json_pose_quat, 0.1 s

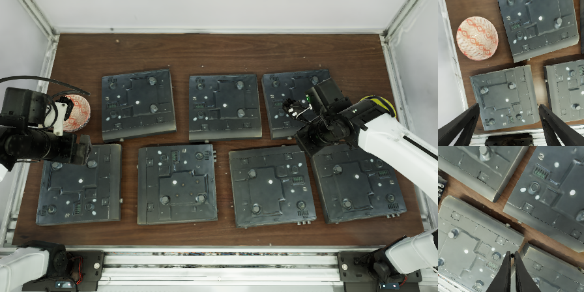R 309 -211 101, 20 20 -96, 60 -80 -5, 4. L 265 362 162, 32 -4 -95, -13 -99 0, 88. Camera -1 6 861, 36 0 -93, 0 -100 0
{"right": {"position": [0.309, -0.211, 0.101], "rotation": [0.067, -0.940, -0.308, -0.126], "gripper": 0.004}, "left": {"position": [0.265, 0.362, 0.162], "rotation": [0.011, 0.984, -0.066, 0.164], "gripper": 0.088}}

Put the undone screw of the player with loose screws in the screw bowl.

{"right": {"position": [0.329, -0.245, 0.121], "rotation": [0.070, -0.942, -0.287, -0.162], "gripper": 0.000}, "left": {"position": [0.265, 0.362, 0.163]}}
